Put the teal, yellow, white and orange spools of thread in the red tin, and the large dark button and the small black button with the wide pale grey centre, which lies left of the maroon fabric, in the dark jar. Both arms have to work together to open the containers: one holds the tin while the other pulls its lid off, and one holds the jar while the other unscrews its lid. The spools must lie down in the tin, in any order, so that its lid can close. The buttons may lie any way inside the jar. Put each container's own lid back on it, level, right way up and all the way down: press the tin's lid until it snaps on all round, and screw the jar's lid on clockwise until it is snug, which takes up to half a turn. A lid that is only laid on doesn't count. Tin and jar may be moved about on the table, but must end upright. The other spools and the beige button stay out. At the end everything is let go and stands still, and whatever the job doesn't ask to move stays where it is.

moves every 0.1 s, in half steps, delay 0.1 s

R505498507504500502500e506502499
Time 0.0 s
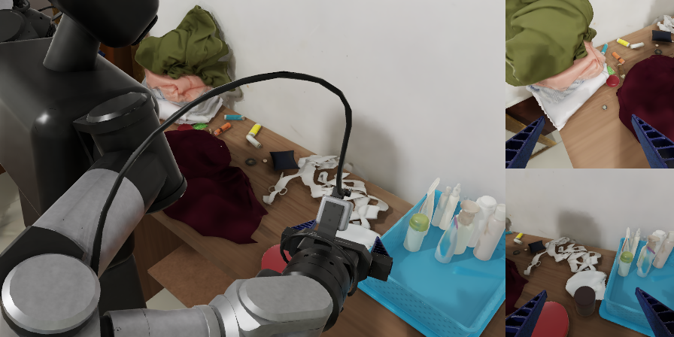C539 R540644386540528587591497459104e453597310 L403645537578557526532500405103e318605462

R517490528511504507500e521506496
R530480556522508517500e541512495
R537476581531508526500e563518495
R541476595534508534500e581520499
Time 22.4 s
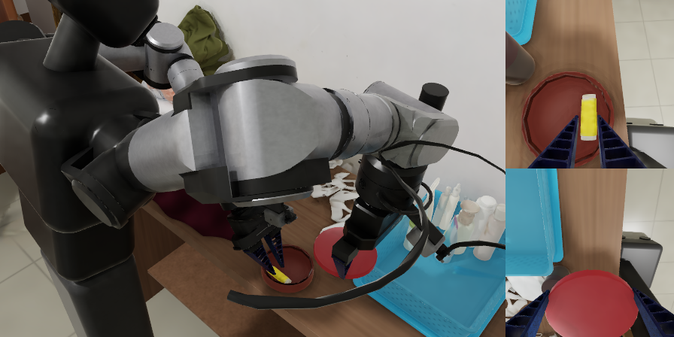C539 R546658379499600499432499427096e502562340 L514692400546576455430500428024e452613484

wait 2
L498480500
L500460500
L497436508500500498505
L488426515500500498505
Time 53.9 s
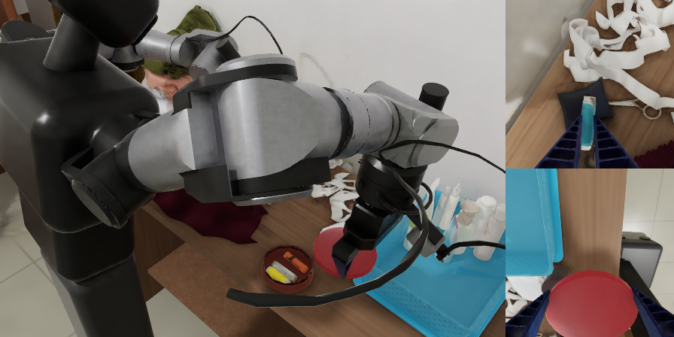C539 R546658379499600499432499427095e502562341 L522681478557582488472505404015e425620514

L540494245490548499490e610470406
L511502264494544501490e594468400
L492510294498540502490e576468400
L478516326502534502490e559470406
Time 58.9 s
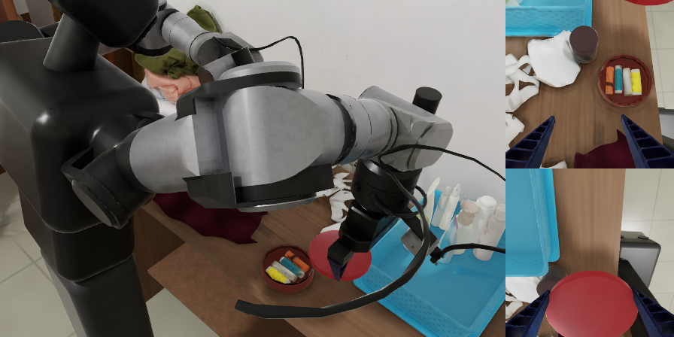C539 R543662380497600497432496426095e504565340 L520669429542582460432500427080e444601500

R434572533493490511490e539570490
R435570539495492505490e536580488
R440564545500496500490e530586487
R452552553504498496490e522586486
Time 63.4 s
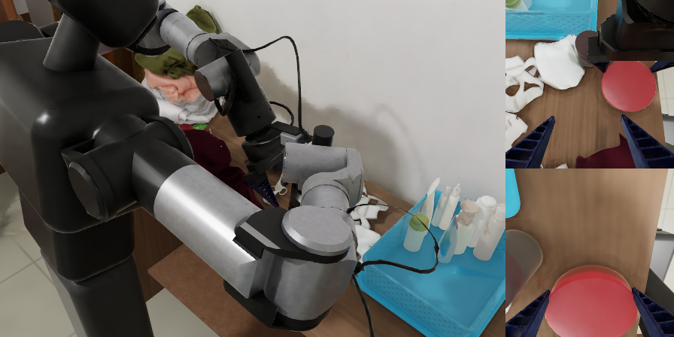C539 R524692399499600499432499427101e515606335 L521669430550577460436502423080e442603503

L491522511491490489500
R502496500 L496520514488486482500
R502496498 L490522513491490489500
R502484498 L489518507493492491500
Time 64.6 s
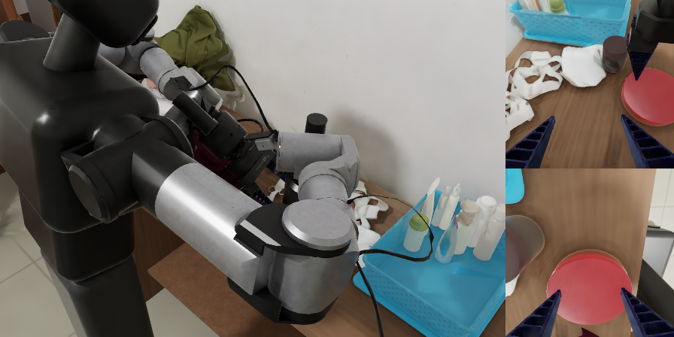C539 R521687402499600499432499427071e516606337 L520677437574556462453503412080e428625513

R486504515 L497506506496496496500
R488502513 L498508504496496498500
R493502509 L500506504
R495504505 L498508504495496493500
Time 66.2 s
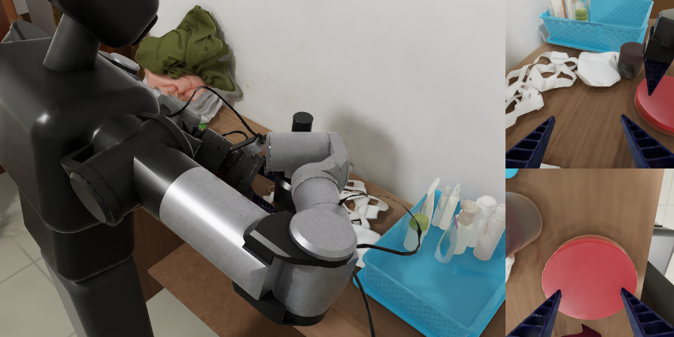C539 R518689405500600500432500426071e517611339 L520681441586539468465501406080e414645510

R498510498 L497506506496496496500
R498510498 L498508502496496498500
R496510498 L500506502496496496500
R496510498 L498506504496496496500
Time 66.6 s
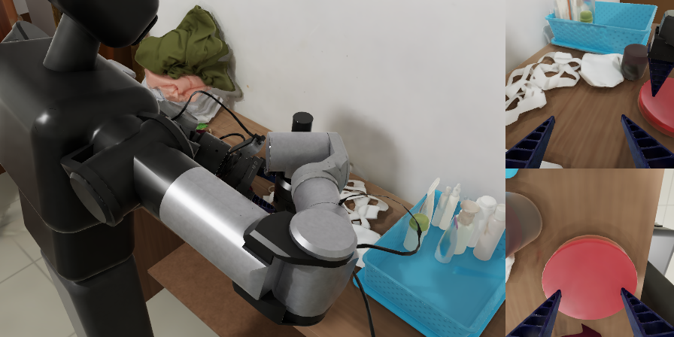C539 R518689405500600500432500426071e517611339 L520682442589536470468501405080e411648508

R496510498 L498506504
R496510498 L498504500
R496510498
R496510498
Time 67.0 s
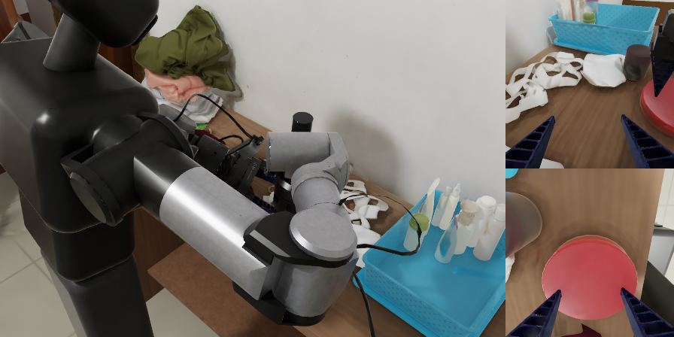C539 R518689405500600500432500426071e517610339 L520683443589535471469500405080e409650507

R496510498
R496510498
R496510498
R496510498
R496510498
R526476501500504502500
R556442502500506502500
R592424507500508496500
R604432508500510496500
R606436508500512498500
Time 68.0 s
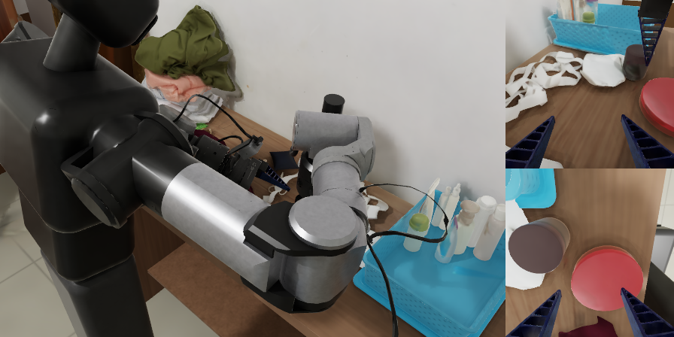C539 R533677406499600499429499430070e519606342 L520683443589535471469500405080e409650507

R603436512502510500500
R559462509502506500500e514484522
R518488504e504482504
hold
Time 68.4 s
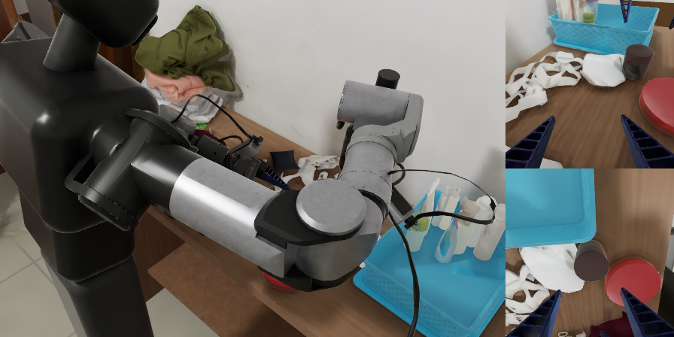C539 R546670407499600499426499433070e522605347 L520683443589535471469500405080e409650507

hold
hold
R502510500
R500522500
R498530498
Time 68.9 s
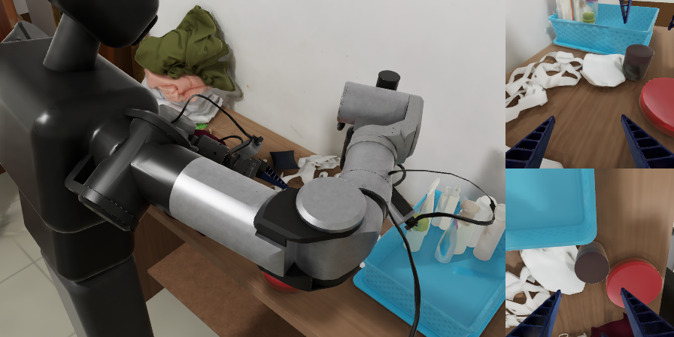C539 R546671407499600500426499433070e522604346 L520683443589535471469500405080e409650507

R496532498
R496532498e498496496
R496528498e498494496
R500524496
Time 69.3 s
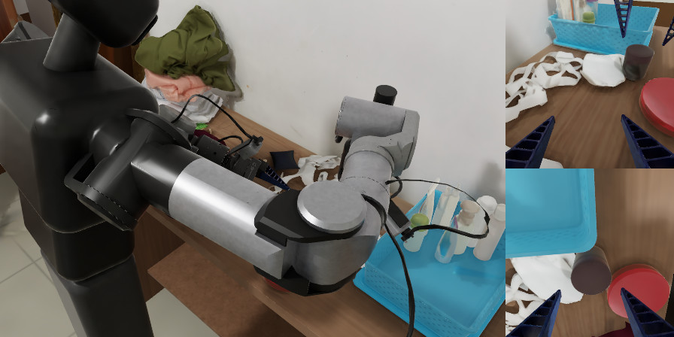C539 R546677407499600500426499433070e522606346 L520683443589535471469500405080e409650507

R500526500
R498532500
R498530498
R498518498500500500460
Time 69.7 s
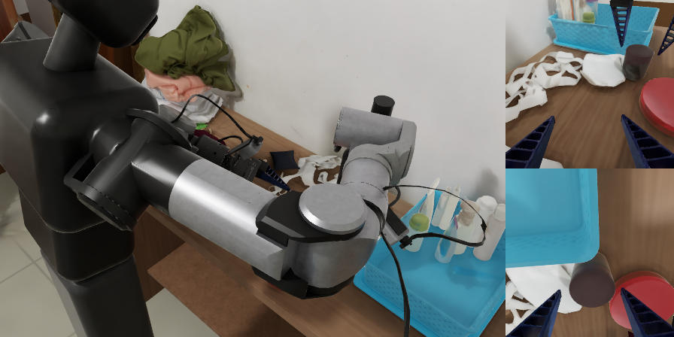C539 R546682407499600500426499433070e522607346 L520683443589535471469500405080e409650507

R498506500500500500460
R498502500500500500460
R498502500500500500460
R498502500500500500460
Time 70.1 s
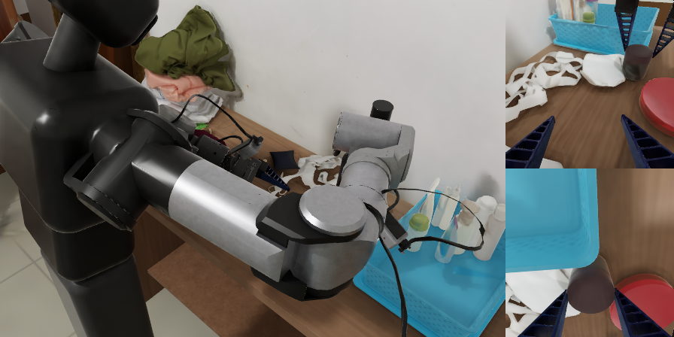C539 R546683407500600500426500433053e522607346 L520683443589535471469500405080e409650507

R498502500500500500460
R498470500
R500436498
R508416503
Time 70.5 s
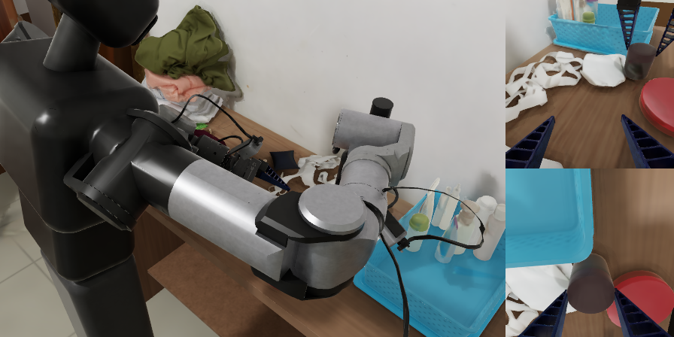C539 R545678406499600499426499433053e522605346 L520683443589535471469500405080e409650507

R506418503
R504452502
R504484502
hold
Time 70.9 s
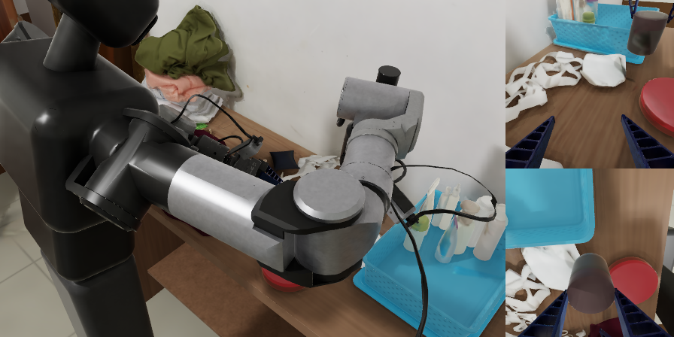C539 R546667407499600500426499433053e522601346 L520683443589535471469500405080e409650507

hold
R497502508500502502490e503504506
R489510527500508502490e510516517
R478520552502514502490e516528532
R467526575502514504490e521536549
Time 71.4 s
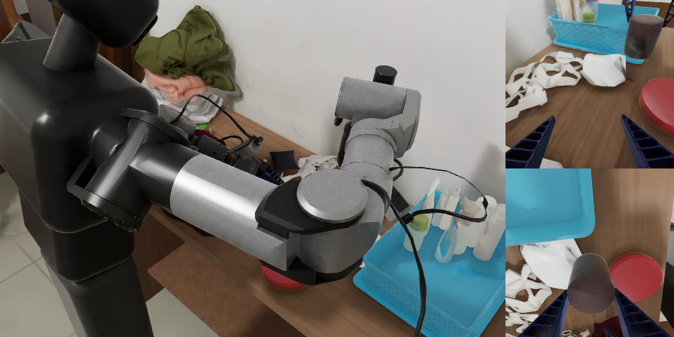C539 R543670412498600500421499438053e524604351 L520683443589535471469500405080e409650507

R457526590502514504490e525536565
R453522595500514500490e522532573
R451516591498512498490e519524577
R452510583500510496490e514516572
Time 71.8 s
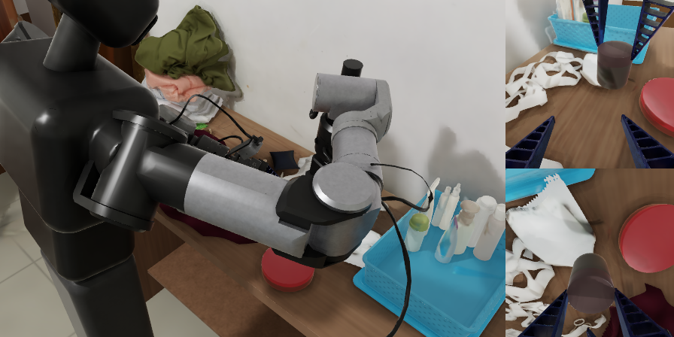C539 R534675431497600500414497448053e528610363 L520683443589535471469500405080e409650507

R462506564500506496490e509510559
R475502539498502498490e504504539
R490500515e502500518
hold
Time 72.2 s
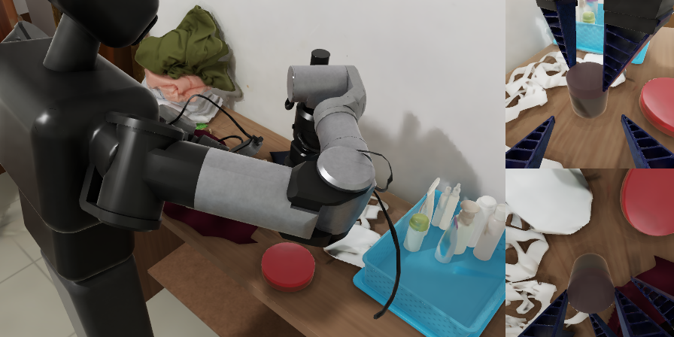C539 R529676440499600500413499451053e529612372 L520683443589535471469500405080e409650507

hold
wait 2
R502506500 L510506497
R502512502 L519512494
R498518502 L523514495
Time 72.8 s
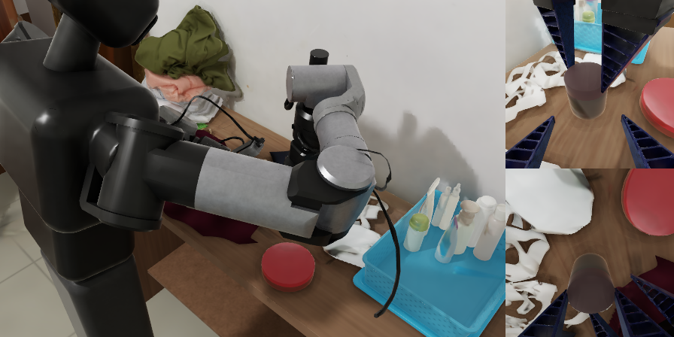C539 R529677440499600500413499451053e529612373 L522684442589535471469499405080e410651506

R498518500e501490494 L523514495
R498518500e501486494 L525514495
R502514498 L525514493
R500516498 L525512493
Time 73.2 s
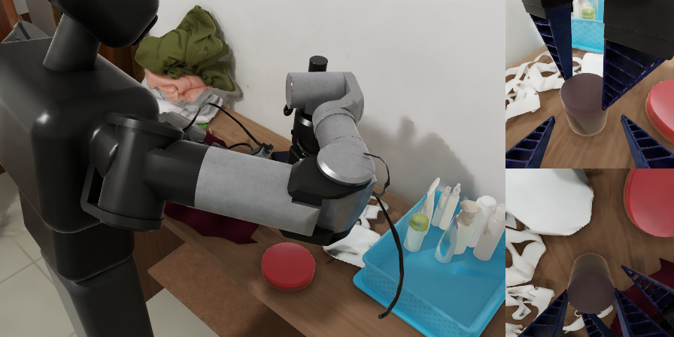C539 R528680440499600499413499451053e529611372 L526687441589535471469499405080e413652503

R500518498 L523512495
R500516498 L516506498
R498510500 L510500499
R498506502 L504496498500500498460
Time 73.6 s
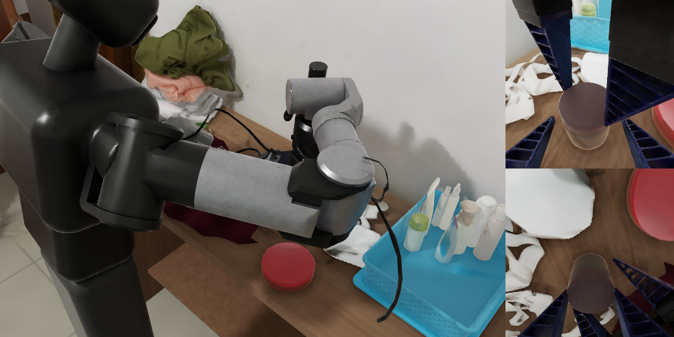C539 R529683440499600499413499451053e529612372 L529689440589535471469500405080e416653501

R498504502 L502498500500500498460
L500500502498500500460
L500500500498500500460
L500498500500500500460
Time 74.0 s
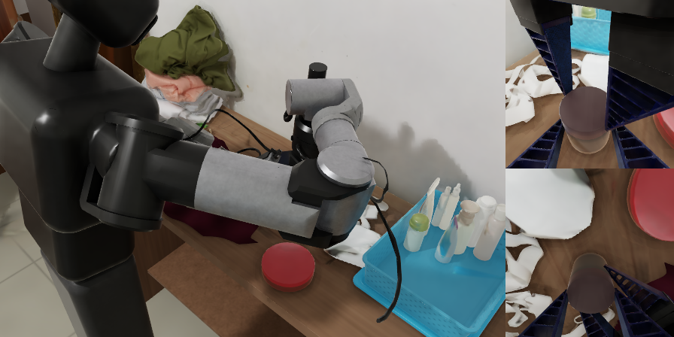C539 R529683440499600499413499451053e529612372 L530689440589534471469500405053e416653500

L500498500500500500460
R500500500502472500490
R500500500502442500490
R500500500500436500490
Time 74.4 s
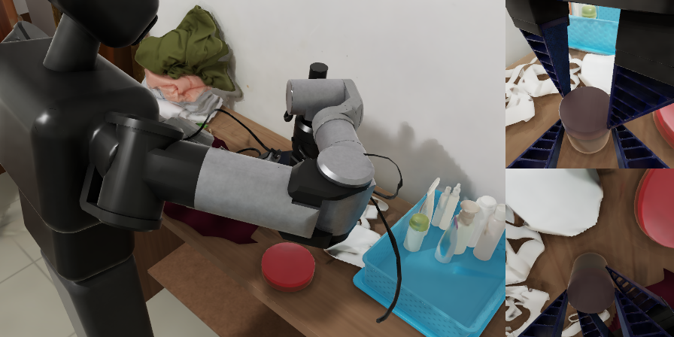C539 R529683440499600500426500433053e529612373 L530689440589534471469499405053e416653500

R500500500498436500490
R500500500498434500490e503486512
R500500498500434500490e503484510
R500500498500436500490
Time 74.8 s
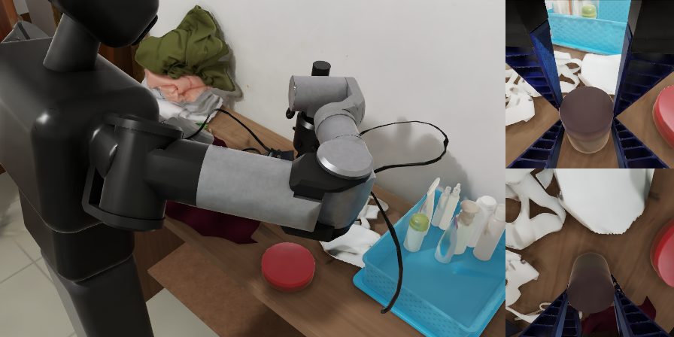C539 R529683440499600500468500405053e530611375 L530689440589534471469500405053e416653500

R500502498500436500490
R498502498498436500490
R498502498498436500490
R500500498498434500490
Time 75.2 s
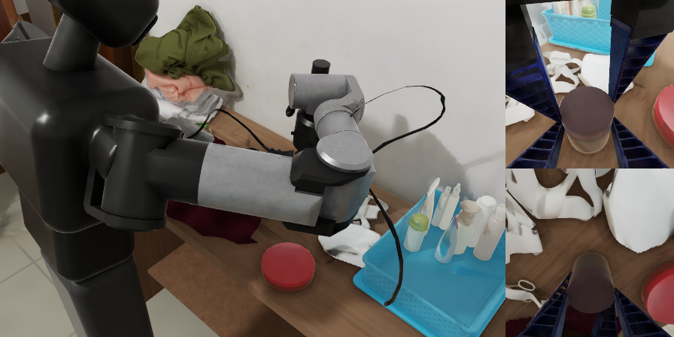C539 R529683440500600500511500401053e530610377 L530689440589534471469499405053e416653500

R500500498498436500490
R498494498498464500490
R500486496500492500490e502476500
R500476498e502468498 L500502502500500500524
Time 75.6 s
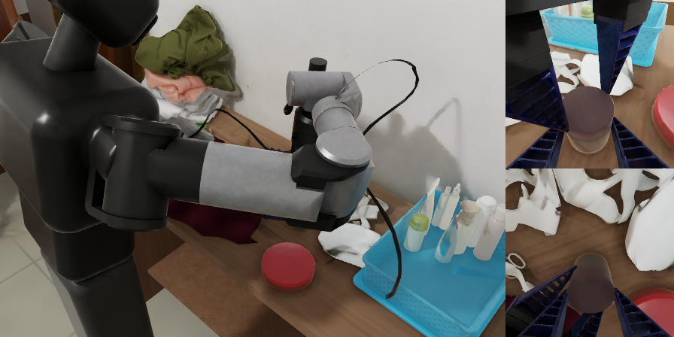C539 R529682440500600500544500410053e530609379 L530689439589534471469499405053e416653500

R500470498 L500502502500500500524
R500468498 L500504502500500502520
R502480498 L500504502
R503482492
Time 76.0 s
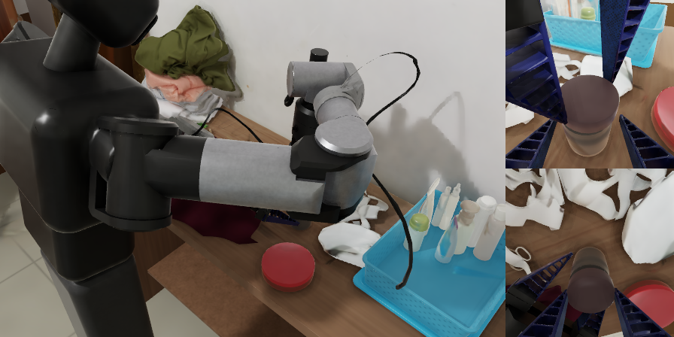C539 R529677440500600500544500410053e530604378 L530688440589534470469499405076e416653501

R504478484 L498504500
R506474483e500468484
R504474482e500466484
R504474480
